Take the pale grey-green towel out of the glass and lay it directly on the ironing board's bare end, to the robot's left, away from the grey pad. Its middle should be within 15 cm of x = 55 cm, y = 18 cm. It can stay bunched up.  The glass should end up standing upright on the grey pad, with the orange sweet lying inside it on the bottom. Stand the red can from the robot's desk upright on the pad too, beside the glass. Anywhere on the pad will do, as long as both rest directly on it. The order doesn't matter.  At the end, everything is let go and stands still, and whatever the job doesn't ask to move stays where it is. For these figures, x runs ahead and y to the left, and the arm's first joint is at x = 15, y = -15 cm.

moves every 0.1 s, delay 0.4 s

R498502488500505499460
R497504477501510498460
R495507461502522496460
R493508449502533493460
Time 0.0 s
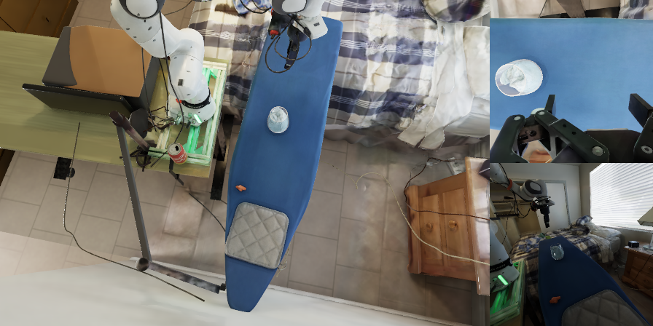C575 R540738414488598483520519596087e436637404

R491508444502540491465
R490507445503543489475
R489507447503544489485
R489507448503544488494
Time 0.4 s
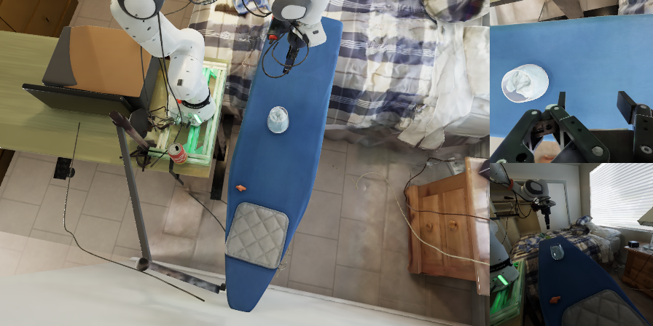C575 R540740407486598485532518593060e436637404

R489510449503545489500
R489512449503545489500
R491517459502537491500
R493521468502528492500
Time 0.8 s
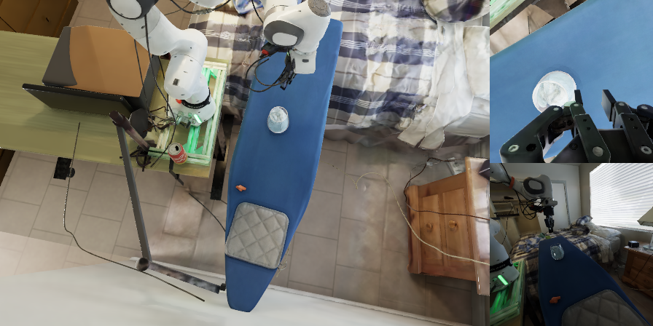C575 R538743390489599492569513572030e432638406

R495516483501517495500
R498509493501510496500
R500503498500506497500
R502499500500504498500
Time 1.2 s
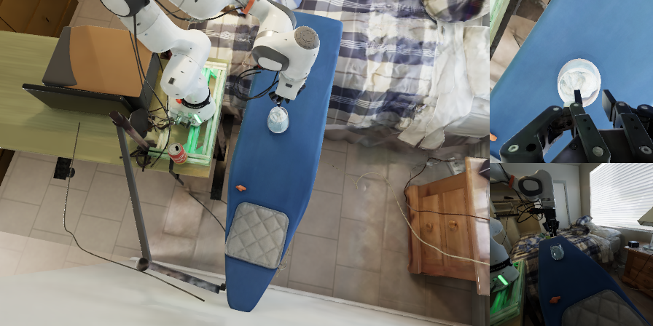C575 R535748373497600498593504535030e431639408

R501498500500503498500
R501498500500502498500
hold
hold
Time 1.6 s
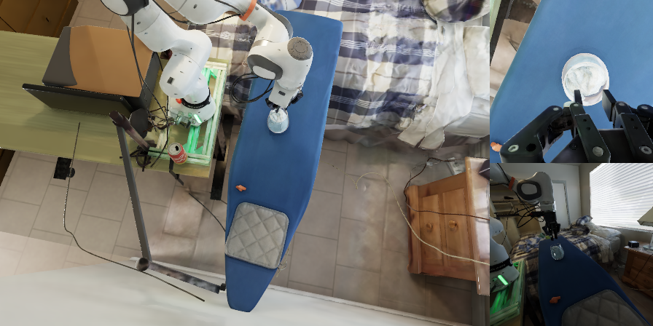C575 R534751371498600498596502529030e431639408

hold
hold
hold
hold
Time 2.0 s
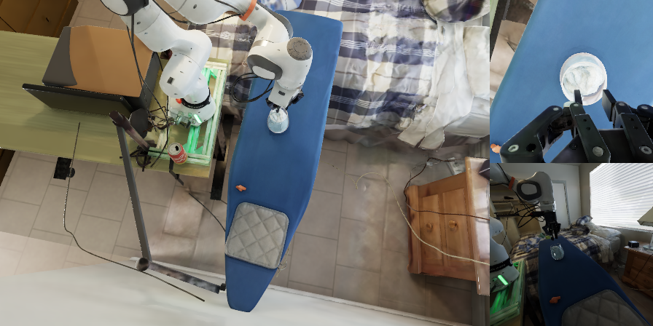C575 R535751371499600499596501528030e431639409

hold
hold
hold
R499510500
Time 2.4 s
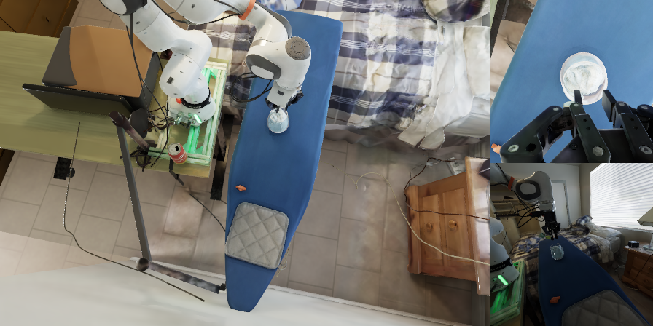C575 R534750371500600498596501527030e430639409

R496519501
R496534501
R497545501
R499545501
R501541501
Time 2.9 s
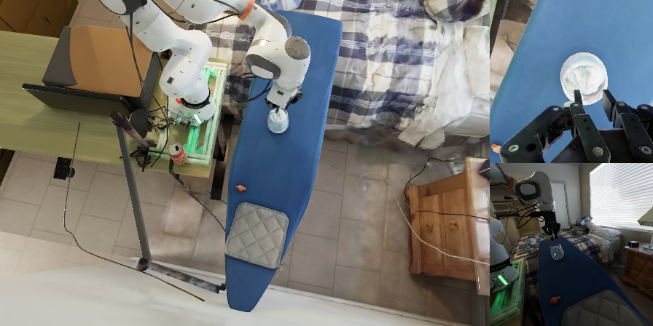C575 R534752371500600498596500527030e430639409

R503532501
R504526500
R504517500
R503511500
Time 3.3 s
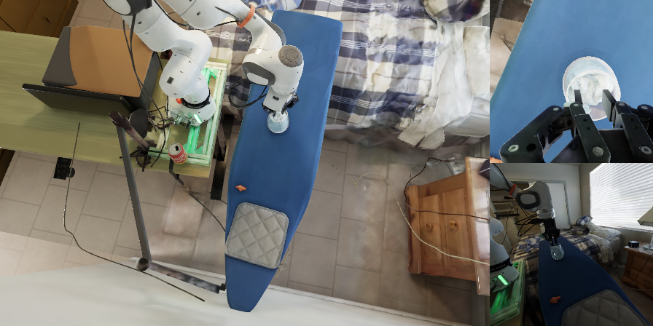C575 R532762371501600497596500527030e433638408

R503506500
R503504500
R503503501
R503503500
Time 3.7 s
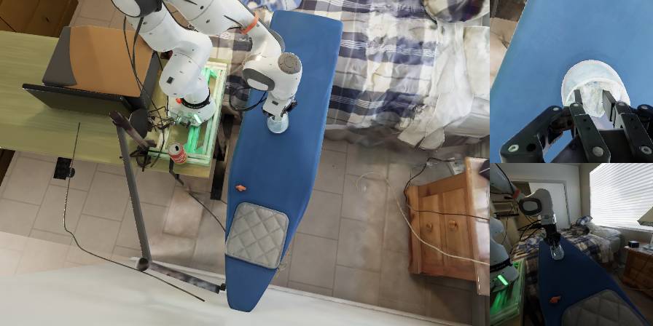C575 R533769371501600498596500527030e439637405

R503502500
R503501500
R503500500
R502499500
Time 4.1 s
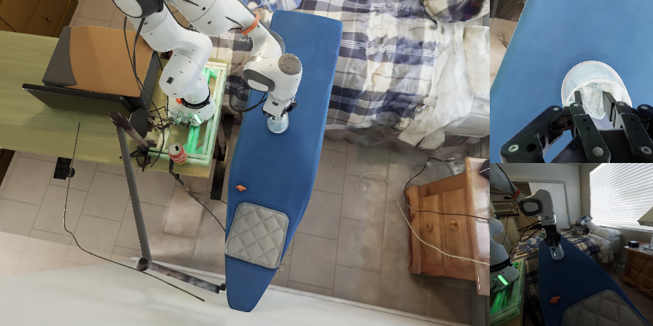C575 R533769372500600498596500527030e440637405

hold
hold
hold
hold
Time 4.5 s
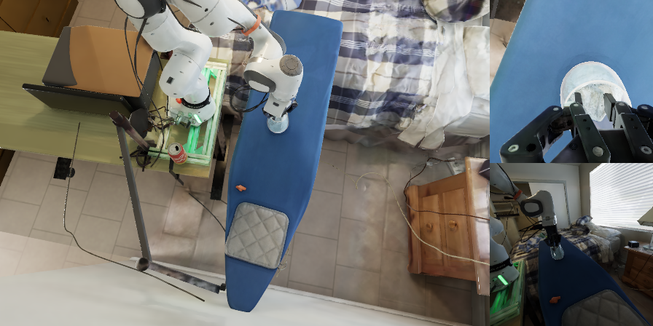C575 R533770372500600499596501527030e441637404

R499499500500500500470
R499499500500500500470
R499499500500500500473
R499499500500500500483
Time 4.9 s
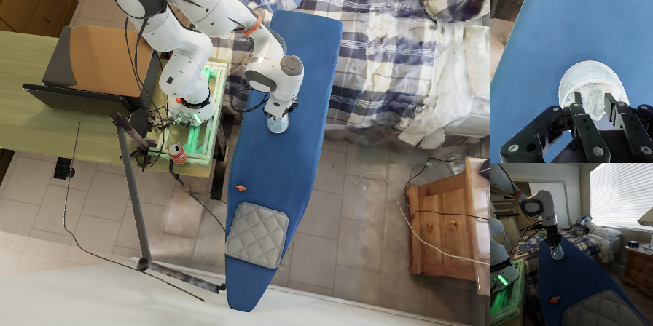C575 R533770372500600499596501527030e442637404

R499499500500500500492
hold
hold
hold
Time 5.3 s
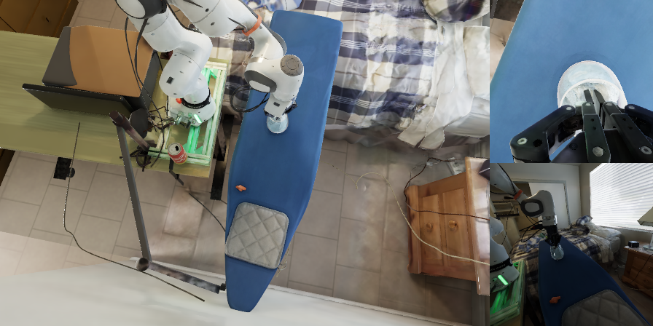C575 R534770372500600499596501527005e442637404

R498488502
R497477503
R496459505
R496445506
R497436506
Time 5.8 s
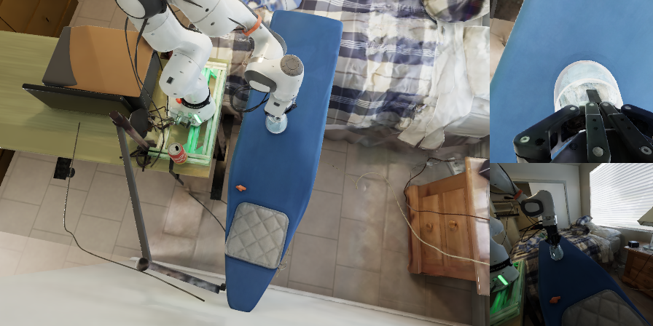C575 R533770372500600499596501527001e440637405

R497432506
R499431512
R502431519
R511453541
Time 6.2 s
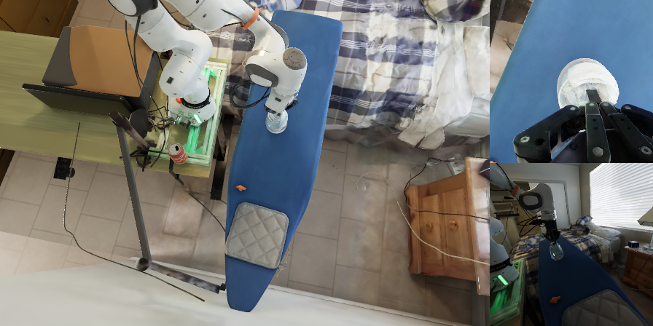C575 R533758372499600498596502527000e433638408

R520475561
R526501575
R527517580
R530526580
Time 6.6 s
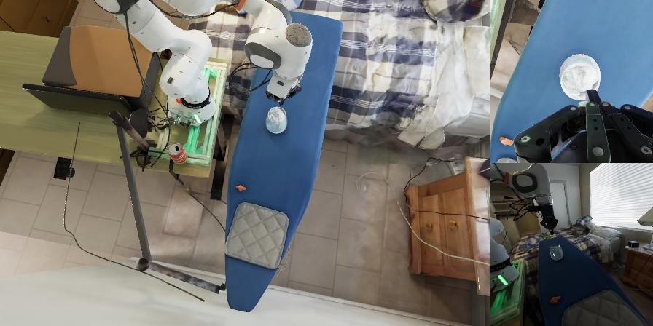C575 R534738376500600497596501527000e424641412

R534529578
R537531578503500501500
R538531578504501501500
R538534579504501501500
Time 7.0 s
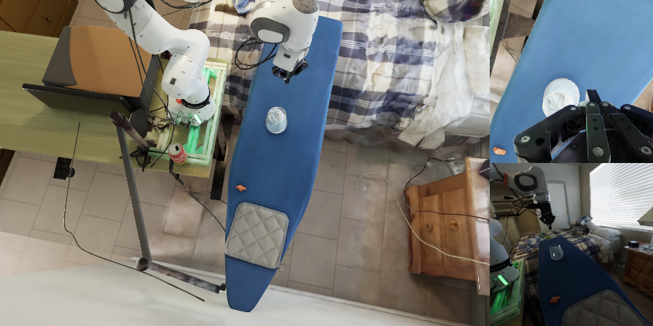C575 R539737395501600496596501527000e424642412

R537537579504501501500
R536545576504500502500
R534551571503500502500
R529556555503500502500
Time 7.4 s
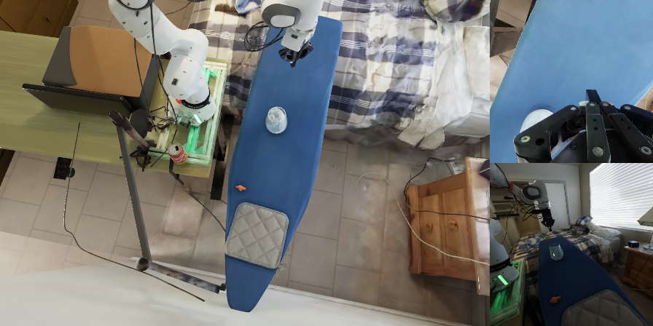C575 R548745417501600495596501528000e434639411

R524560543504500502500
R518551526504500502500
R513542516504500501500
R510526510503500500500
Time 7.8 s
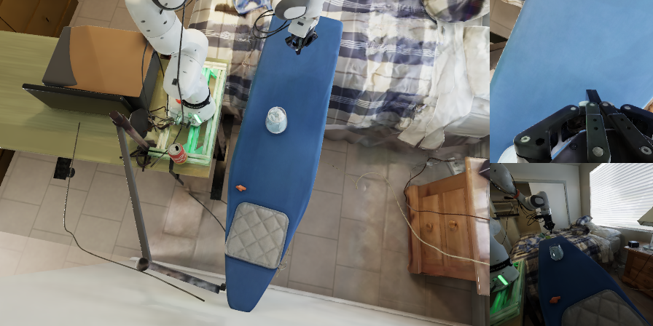C575 R555756438501600495596500527000e452637409

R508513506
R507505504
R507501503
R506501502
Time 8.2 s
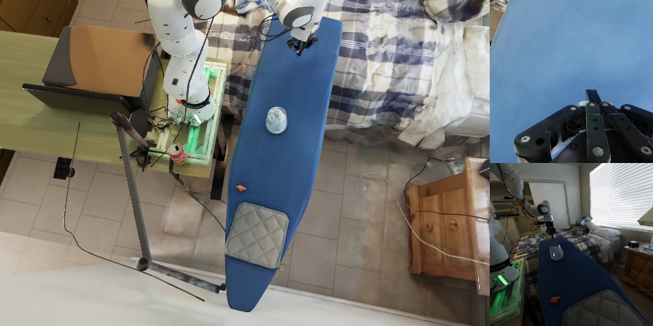C575 R559771446499600497596502527000e469639405

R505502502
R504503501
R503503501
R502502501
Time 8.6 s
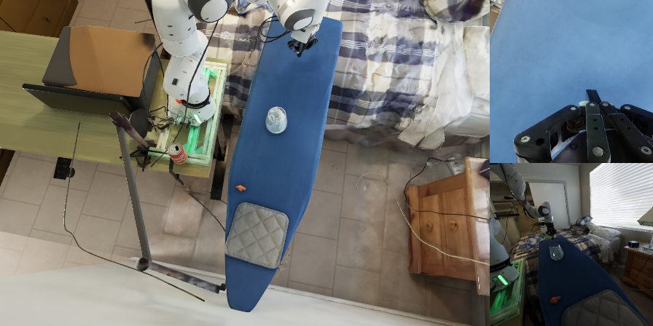C575 R560772447499600498596501527000e472639404

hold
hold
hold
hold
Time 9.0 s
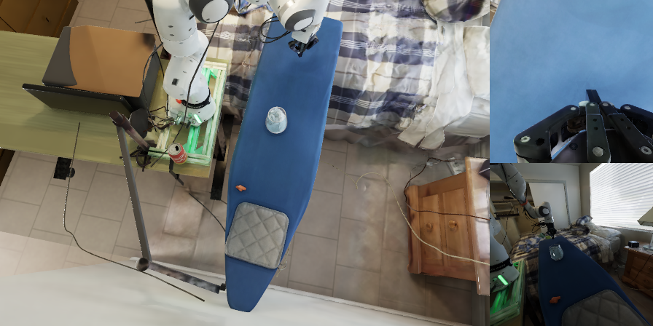C575 R561773447500600498596500527000e473639404

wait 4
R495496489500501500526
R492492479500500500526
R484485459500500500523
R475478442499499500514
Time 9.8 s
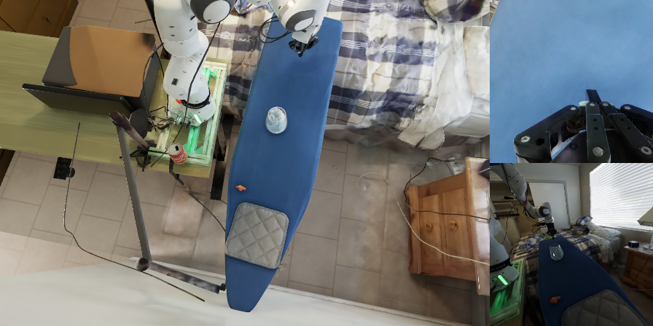C575 R561773447500600499596500527000e473640404

R466472427
R461467419
R458464418
R457464419
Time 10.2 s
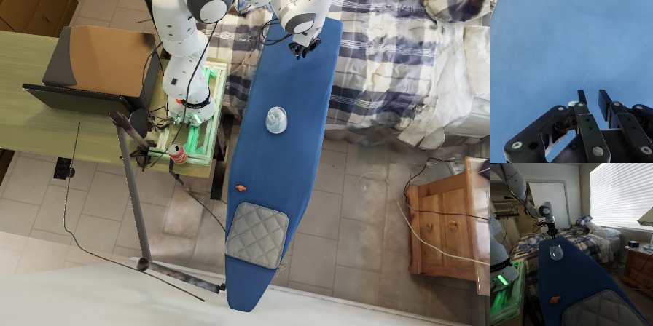C575 R561772442499600500596501526024e470639404

R456465422
R456467425
R457469427
R458470429
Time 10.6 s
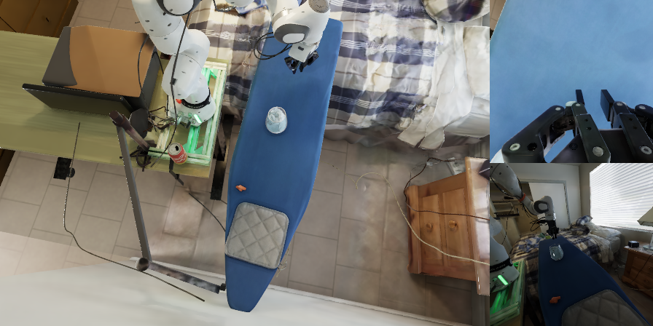C575 R553763416499600498597502526026e452637407

R459473431
R460477432
R467489447
R473500462502497500500
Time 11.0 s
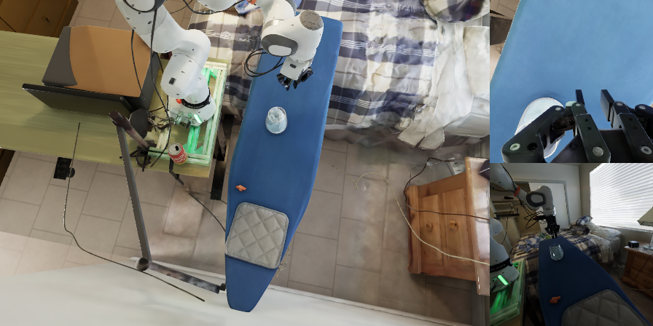C575 R544755392499600497597501525026e438638410

R480505482502497501500
R486505494502497501500
R491502501501497500500
R493501502501497500500
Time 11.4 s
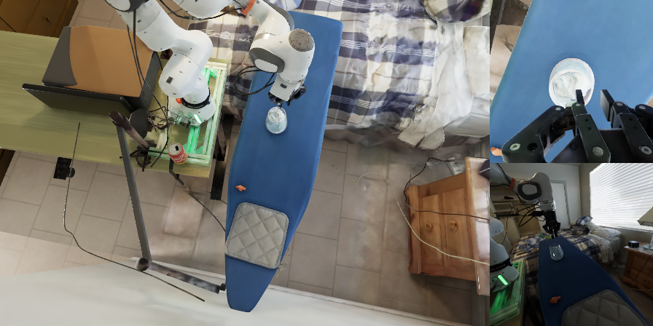C575 R536750374500600497597501525026e431639411

R494500502501497500500
R494500502501497500500
R494500502
R495499502
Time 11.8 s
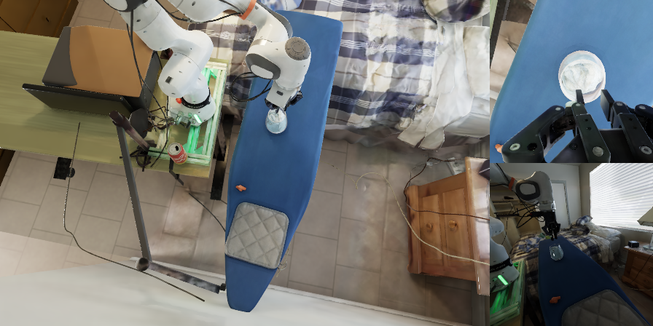C575 R534751370499600498597501525026e431639411

R496499502
R498498503
R499499503
R500499503
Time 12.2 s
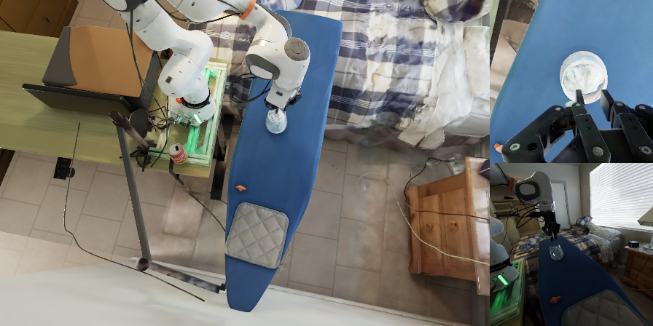C575 R533751370499600498596502527026e430640412

R501500502
hold
hold
hold
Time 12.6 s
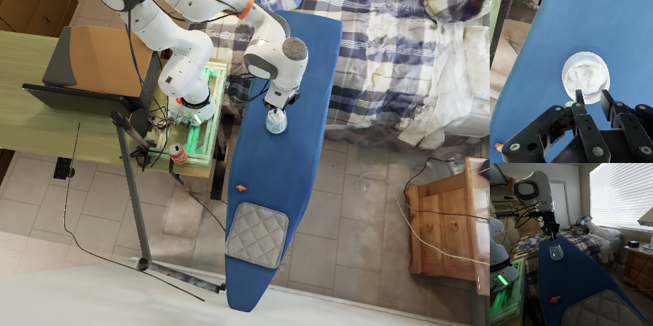C575 R532751370499600498596501528026e429640412

R501513502
R501526502
R502542502
R505554501
R506550501
R507541501
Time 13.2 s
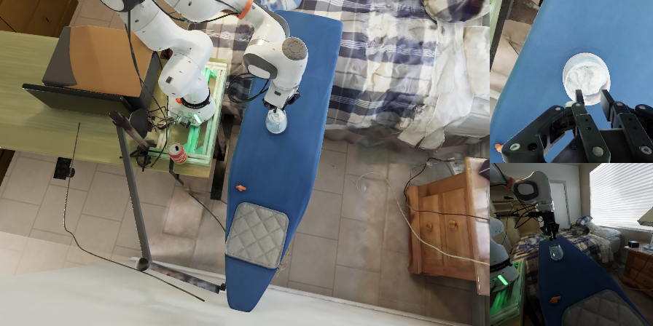C575 R531751371499600498596501528026e429640412

R508530501
R508523500
R508515500
R507510500
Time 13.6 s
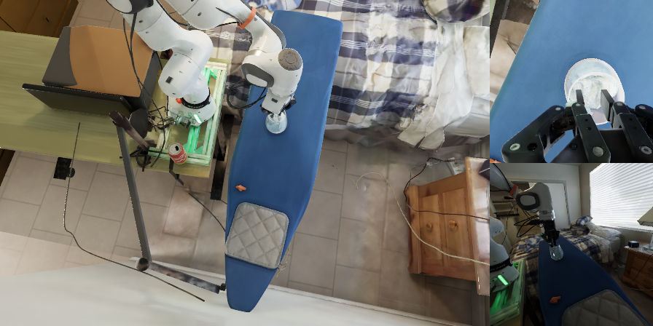C575 R530764371499600499596502528026e434638409

R507506500
R507504500
R507504500
R507504500
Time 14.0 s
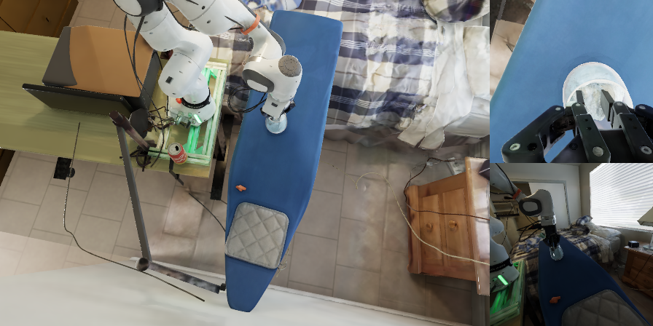C575 R531770371498600499596502528026e440637406

R505504500
R503504499
R501502498
R500501498
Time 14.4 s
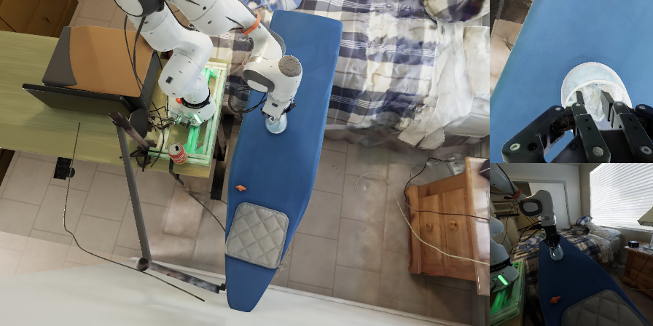C575 R532770372499600499596501528026e441637406

hold
hold
R500499499500500500474
R500499500500500500474
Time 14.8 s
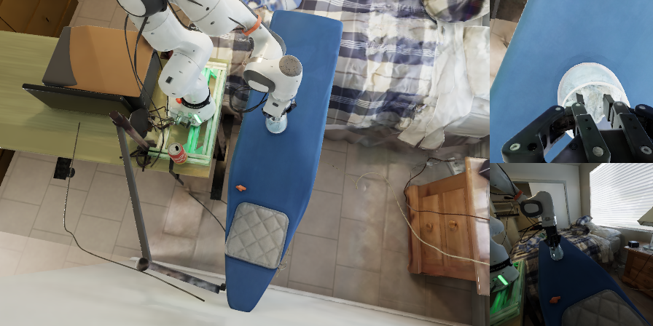C575 R532771372499600498596501527026e442637405

R500499500500500500477
R500499500500500500487
R500499500500500500495
hold
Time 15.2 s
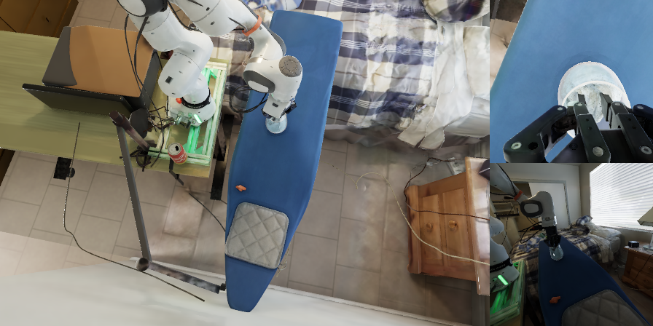C575 R532771371499600498596501527013e442637406

hold
R499489501
R499479503
R498466504
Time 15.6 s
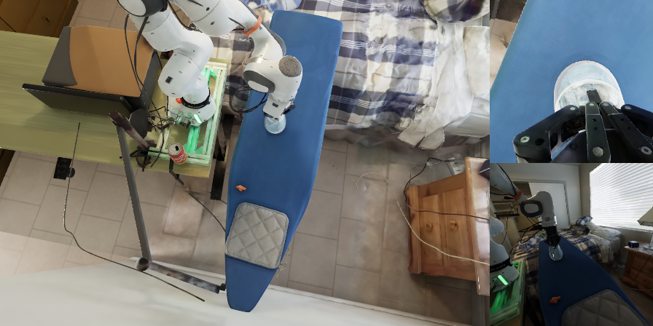C575 R532771371499600498596501527001e442637406

R496456506
R496450506
R495448506
R495449506
R496449505
R497446507
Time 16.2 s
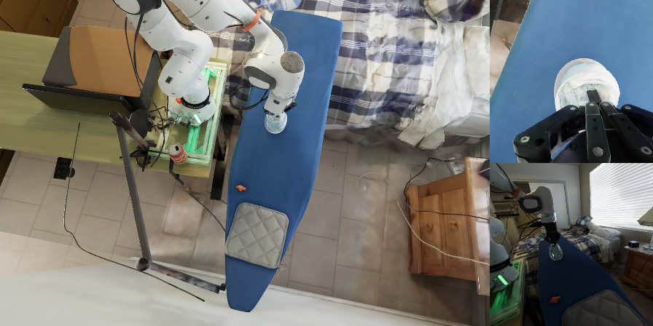C575 R533763372499600498596501526001e436638409

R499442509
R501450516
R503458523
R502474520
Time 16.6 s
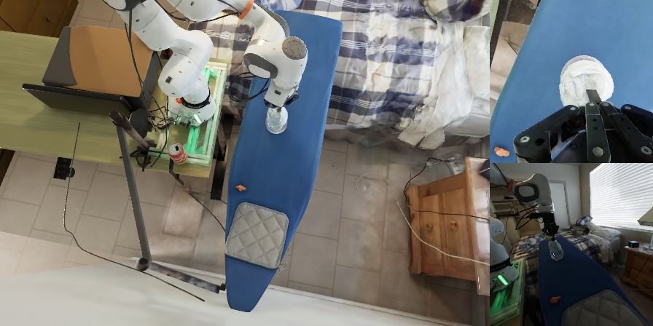C575 R532751372499600497596501527000e429640413

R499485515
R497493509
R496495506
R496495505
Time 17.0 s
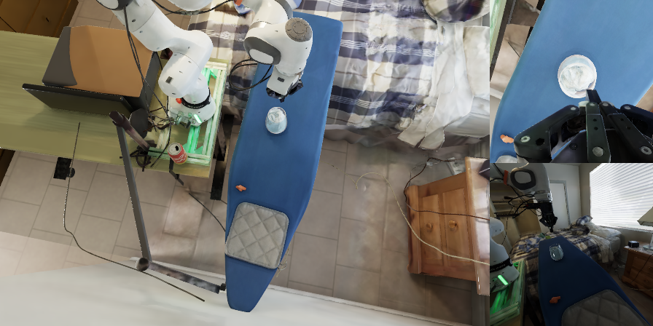C575 R534737375501600497596500527000e423642415

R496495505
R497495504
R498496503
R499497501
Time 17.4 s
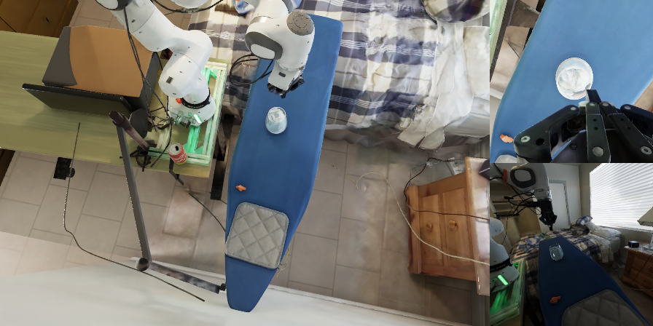C575 R534736377500600498596500527000e423643415

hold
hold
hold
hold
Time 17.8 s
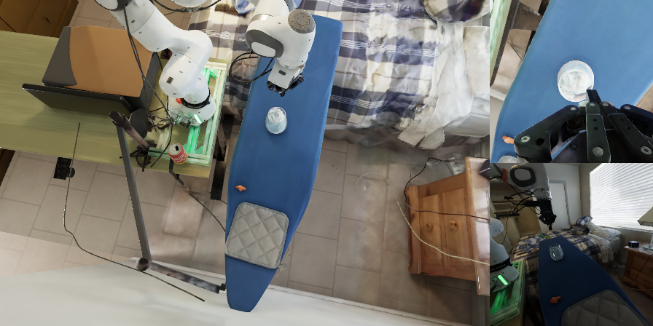C575 R534735378499600498596501527000e422643415

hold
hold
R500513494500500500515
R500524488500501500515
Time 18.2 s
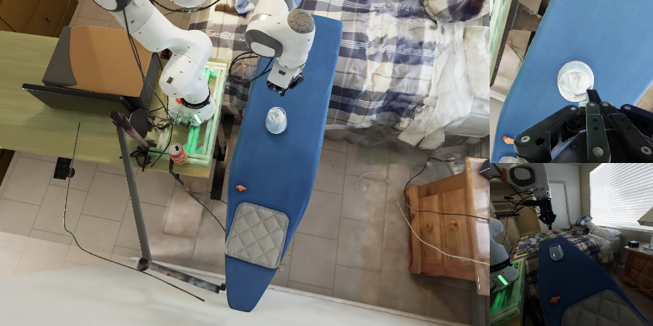C575 R533734378499600499596501527000e422643415

R500542480500502500512
R501557472499503499500
R501568473
R500573476
R500568483
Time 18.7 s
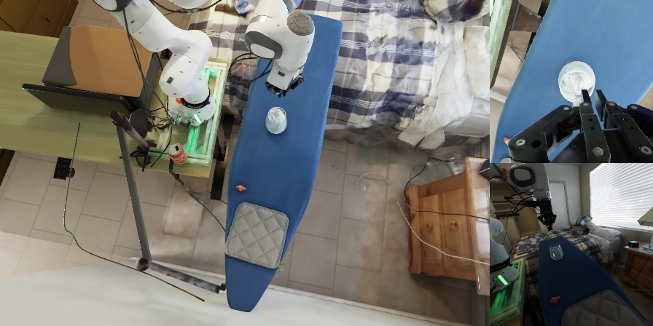C575 R533736378499600499597501526014e423642414

R500562488
R501548491498497501500
R501537492498497500500
R501524492498497500500
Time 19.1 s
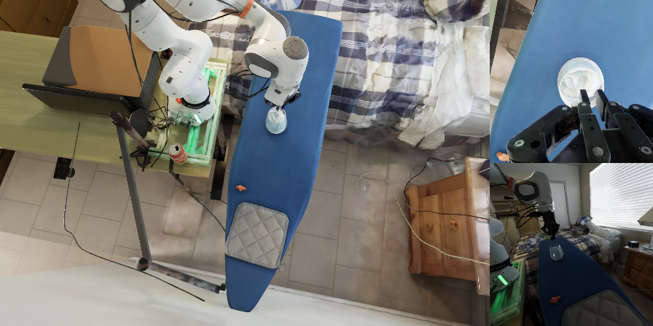C575 R533753373500600500598500522015e430639411

R501515492498497499500
R500509492498497499500
R500506492497497499500
R500505492497497499500
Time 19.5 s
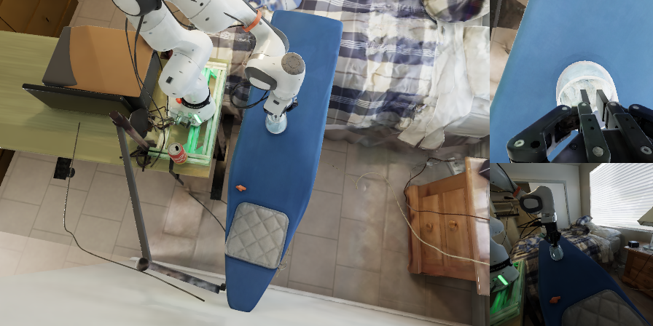C575 R533766372499600501598501521015e439637406

R500505492497497499500
R499506494
R498505496
R499503498
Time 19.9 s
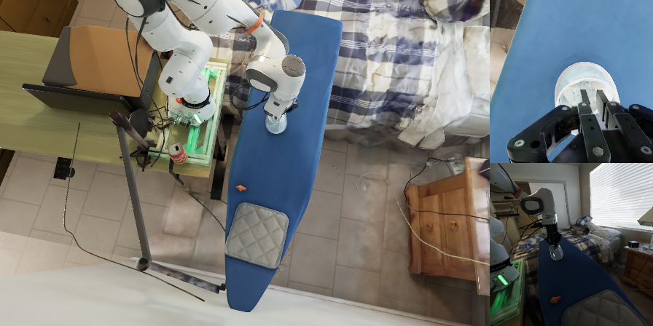C575 R533768372499600501598501522015e441637405

hold
hold
R500501500
R500503500
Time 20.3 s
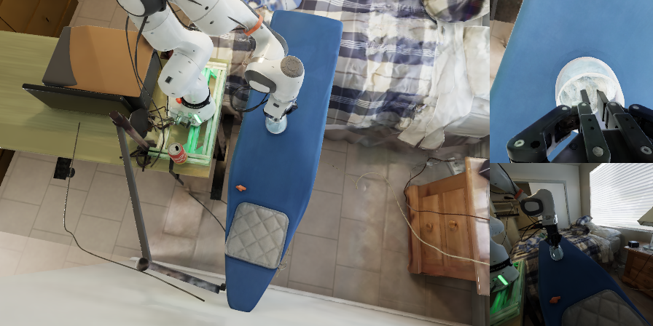C575 R533769370500600499597501524015e442637406

R500505500
R500506500
R500507500
R500507500
R500505500
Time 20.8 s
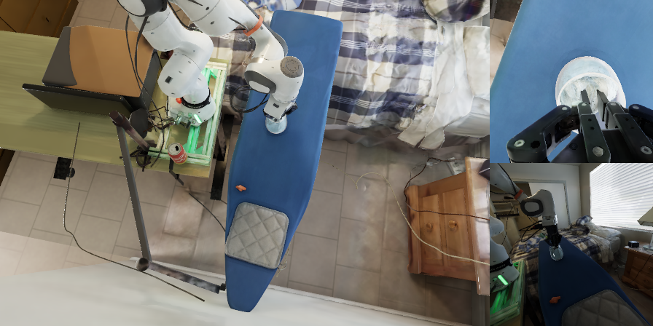C575 R533770370500600498597501524015e442637406

R500503501
R500500500
hold
hold
